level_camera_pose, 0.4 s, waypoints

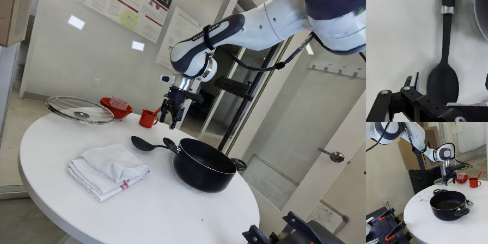R 14 216 724, 6 99 -10, 53 -12 -84, 88. Camera 336, 10 23 97, 92 -40 0
R504554431506599490553488416088

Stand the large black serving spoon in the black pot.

R503554429506599490551488415088
